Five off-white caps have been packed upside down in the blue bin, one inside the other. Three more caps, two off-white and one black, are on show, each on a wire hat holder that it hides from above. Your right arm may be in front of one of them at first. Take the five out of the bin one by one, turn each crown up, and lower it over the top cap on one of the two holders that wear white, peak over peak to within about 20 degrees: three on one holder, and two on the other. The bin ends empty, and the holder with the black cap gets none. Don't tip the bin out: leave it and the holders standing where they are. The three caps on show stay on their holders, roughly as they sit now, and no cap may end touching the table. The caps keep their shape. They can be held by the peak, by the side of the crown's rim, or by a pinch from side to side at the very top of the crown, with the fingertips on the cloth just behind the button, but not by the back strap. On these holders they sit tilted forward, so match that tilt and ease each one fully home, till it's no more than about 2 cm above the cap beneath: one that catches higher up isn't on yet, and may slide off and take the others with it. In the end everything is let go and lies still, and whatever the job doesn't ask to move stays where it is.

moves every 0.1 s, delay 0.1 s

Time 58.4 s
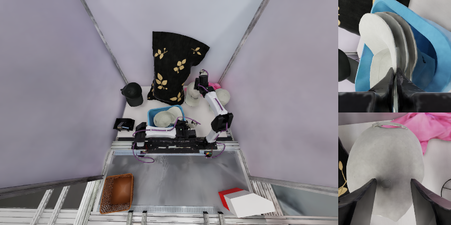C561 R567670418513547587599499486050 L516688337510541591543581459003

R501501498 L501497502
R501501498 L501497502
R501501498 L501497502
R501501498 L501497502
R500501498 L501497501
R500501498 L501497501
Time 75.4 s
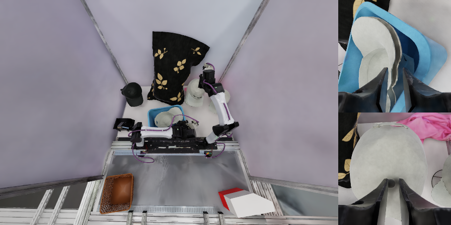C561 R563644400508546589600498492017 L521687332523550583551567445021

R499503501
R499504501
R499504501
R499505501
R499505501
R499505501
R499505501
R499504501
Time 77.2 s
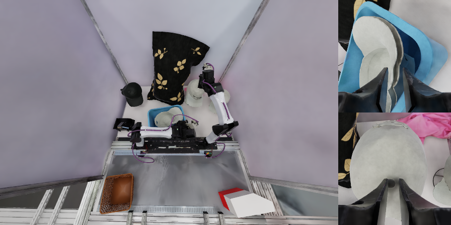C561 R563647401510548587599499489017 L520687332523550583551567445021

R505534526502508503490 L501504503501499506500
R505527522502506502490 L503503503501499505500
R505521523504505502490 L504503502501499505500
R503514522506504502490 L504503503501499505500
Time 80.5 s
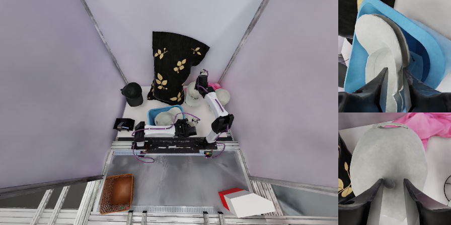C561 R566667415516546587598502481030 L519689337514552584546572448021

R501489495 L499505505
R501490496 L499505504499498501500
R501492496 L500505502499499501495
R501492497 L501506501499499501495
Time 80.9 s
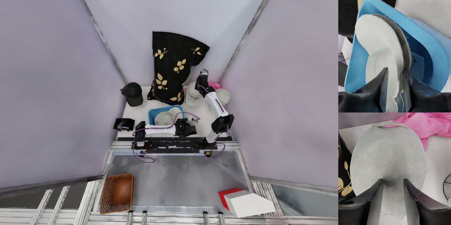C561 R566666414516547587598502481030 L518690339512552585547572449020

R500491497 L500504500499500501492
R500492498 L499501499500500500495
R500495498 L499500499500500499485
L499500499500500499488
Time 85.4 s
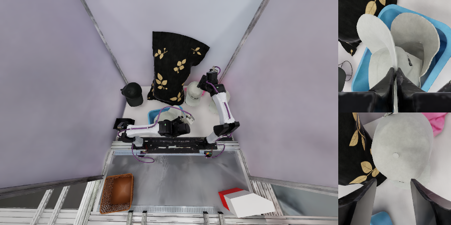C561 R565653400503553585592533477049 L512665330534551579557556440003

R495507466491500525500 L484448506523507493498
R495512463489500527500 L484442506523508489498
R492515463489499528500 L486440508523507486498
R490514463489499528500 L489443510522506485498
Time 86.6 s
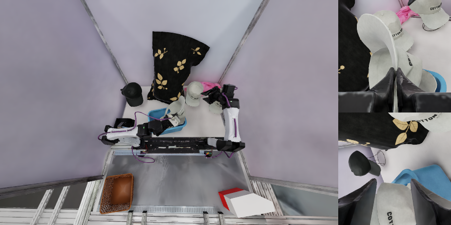C561 R563654372467555577543581460049 L512642329575501566560542432003

R486507472493498530500 L492466515518505479498
R487506473493498530500 L492468515517505478498
R487506475493498530500 L490469515517505478498
R487505477493497531500 L488469514517505476498
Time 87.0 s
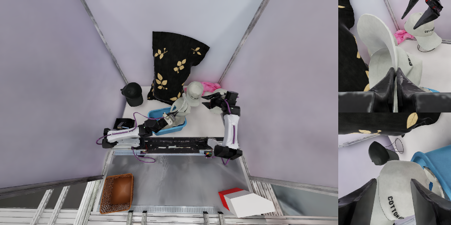C561 R561656364456548576519587455049 L513640333581483557559537428003

R486505479493497531500 L486472513517505475498
R486505480493497531500 L484473511516506474498
R486505483493498531500 L481475510516506473498
R487504486494498529500 L481476509515506473498
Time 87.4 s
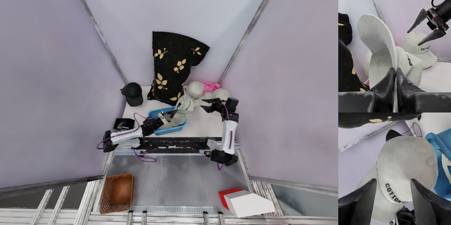C561 R558657357446538575494587451049 L512641336582464545556533424003

R489502492495497523500 L483478507513502478498
R490502498496497517500 L484478505511500482498
R490503503496497512500 L483476503510497484498
R490507505496497510500 L481479507509495486498
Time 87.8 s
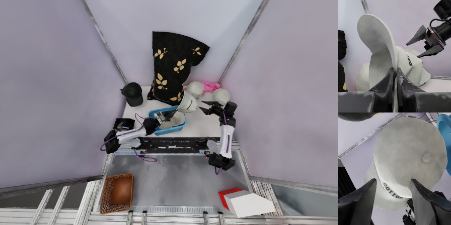C561 R556656355440529575477583449049 L511641336580449533551529419003

R489508505496497508500 L482487512507493488498
R490509505496498507500 L484491514506492490498
R490510505496499506500 L485492514505491490498
R492510503496499505500 L487491512505491491498
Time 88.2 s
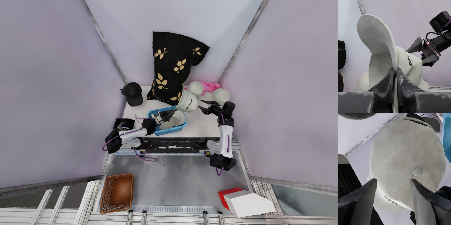C561 R554656357438525574472581449049 L508640336577442527550528418003

R493510501496498504500 L489489509504492492498
R495510500496498503500 L490488509504492494498
R497511501496498502500 L491489508503491495498
R497513501496498502500 L492490508503491496498
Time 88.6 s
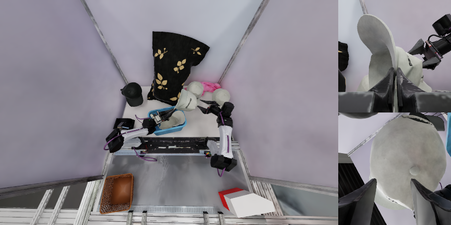C561 R552655357438523575469581449049 L507640337574439527552527419003

R497513501495498501500 L492490509503491496498
R497512500496498501500 L492491509502491496498
R498507500497498501500 L494494509501492497498
R499505500 L495496509500493498498
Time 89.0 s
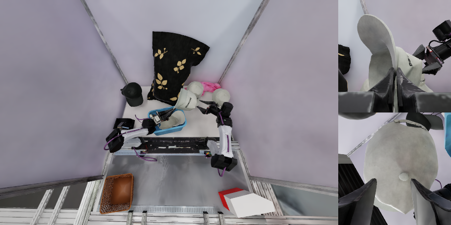C561 R552657357437524574469579447049 L506638337572436526553528420003

R500503500 L497498508500494499498
L498499506500496500498
L499499504
L500499502
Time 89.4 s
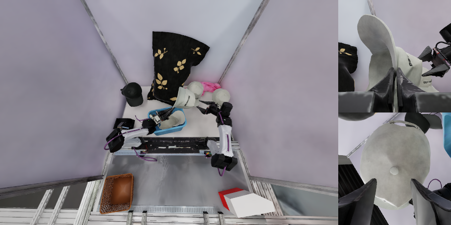C561 R552658357436525573469578446049 L505638339570435530558527423003

hold
hold
hold
hold
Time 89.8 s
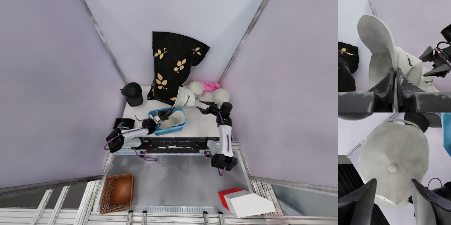C561 R551658357435525572469578445049 L505638339570435530558527424003

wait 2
L502499499
L502499499
L502501499
hold
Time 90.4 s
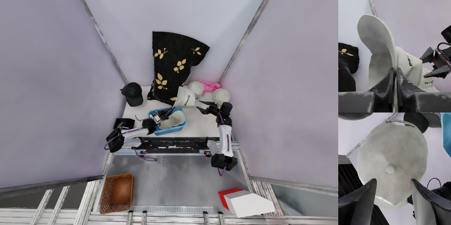C561 R551658357435525572469578445049 L505637339570435530558527424003

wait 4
R494499503499498500500
R490499506498495500500
R491498507498496500500
R491497508498496500500
R492494506499497500500
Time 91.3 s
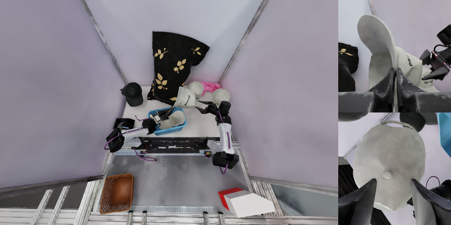C561 R549660358432528568471575441049 L505637339570435530558528423003

R492494506500497500500
R493495507499497500500
R494496507499497500500
R493494507499497500500
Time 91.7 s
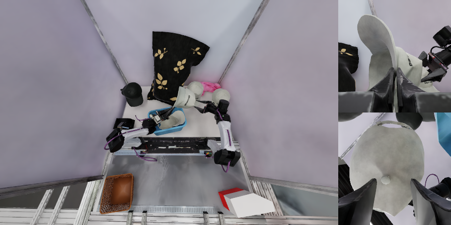C561 R547661360430529565473573437049 L505637339570435530558528423003

R494495506
R495494503
R497493502
R498492501
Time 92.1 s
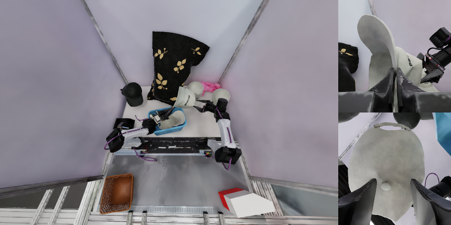C561 R546662361428530562474571435049 L505637339570435530558528423003

R499492501
R499492501
R499492501
R499493501502500499460
R500496502501500499460
R500499502500501500462
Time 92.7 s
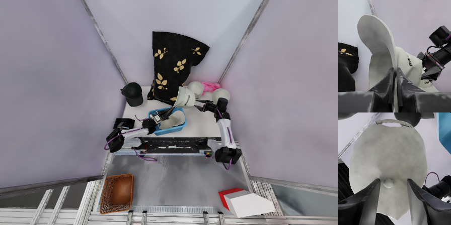C561 R545660361428530562475573436029 L505637339570435530558528423003

R500501501500500500483
R500501501500500500483
R500501501500500500483
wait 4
L500500500499500500530
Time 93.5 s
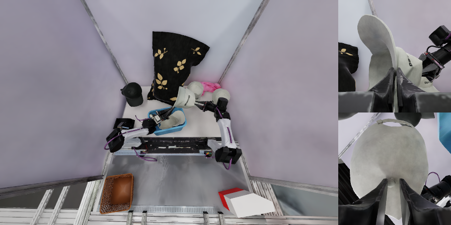C561 R545660361428530562475572436018 L505637339570435530558528423003

L500500500499500500530
L500500500500500500526
hold
hold
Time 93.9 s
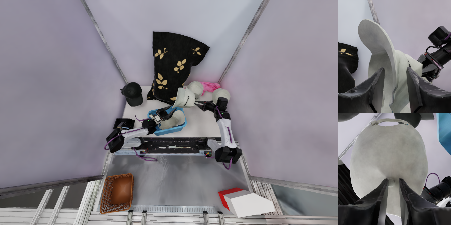C561 R545660362428530562475572436016 L505637339570435530558527423032

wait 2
R507493501502500497490 L497507497498499503500
R514487504503500494490 L494513493497498505500
R522479507505499488490 L494518491494495510500
R527475507506498482490 L496521491492493515500
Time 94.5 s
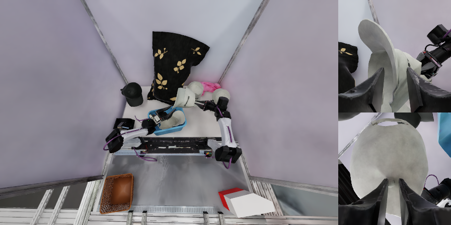C561 R547658363430531564477575438016 L504638338571436530558527423032

R529479503506497478490 L501524495491490519500
R528485498505496476490 L505531500490488522500
R530492495504496476490 L509535502489487524500
R531495495503497475490 L510532503490486525500
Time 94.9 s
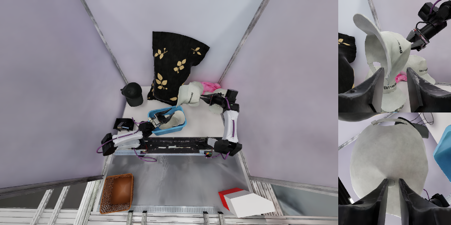C561 R557648368437537568494585448016 L504641332576447537557528423032

R533497495503498475490 L507525502491485523488
R534497495502499474490 L504521501492485522488
R535497494502499474490 L504521500493485522491
R536497494502499474490 L503521499493485522500
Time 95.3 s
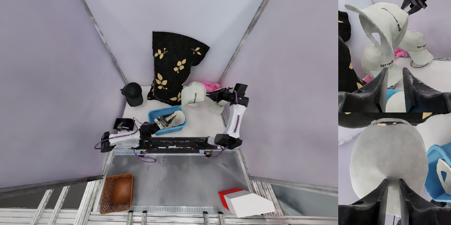C561 R568644370447546571516588456016 L508648330582467547557532424021

R536499494502499474490 L503520499494485522500
R536500493501499474490 L505522498494485522500
R535500493501499474490 L506524499494485523500
R536500493501499474490 L506524497494485523500
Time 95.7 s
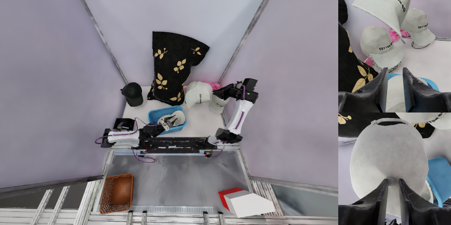C561 R580640372460552575539584462016 L511652327581485556558536427021

R536501492501499474490 L505522497495486522500
R536502493501499474490 L505521496494486521500
R536503493501499474490 L505522496494486520500
R535503493501499474490 L506521495493486519500
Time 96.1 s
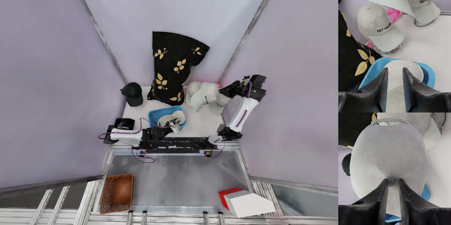C561 R592638372474556579560573468016 L515658324576505565556545430021

R536504493501498473490 L505522494493486519500
R536503494501498473490 L504521494493486519500
R536504495501498473490 L503521494494486519500
R536504496501498473490 L503522495494487519500
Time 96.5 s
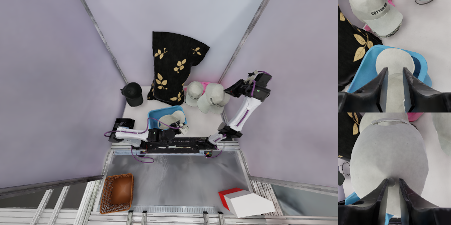C561 R603638372487557581578556472016 L520664322567522571555549433021

R535505497502498472490 L501523496495487519500
R536504499503498471490 L500522496495487520500
R535505500504497470490 L499521497495487520500
R533500498505497469490 L498520498495487520500
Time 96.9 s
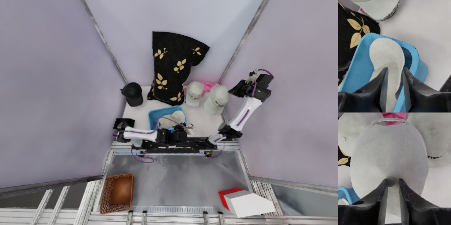C561 R612641372498559581590537476016 L525670320555538574553554434021

R531498499507496468490 L495522502496487520500
R530498501507496468490 L492523505496487520500
R526501504506497475490 L488520510498489516500
R523500507505498482490 L487515511500492511500
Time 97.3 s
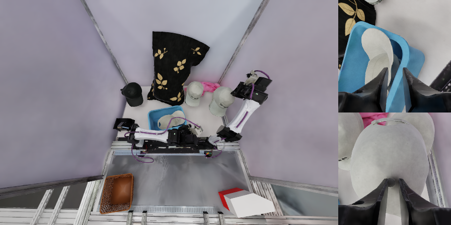C561 R620645373507556583597514482016 L528676318541551576550558435021

R520500508504499488490 L486510513501495507500
R517500506503500491490 L490506511501497504500
R514502505502501494490 L492507509501498504500
R512504504501501496490 L492508509501498504500
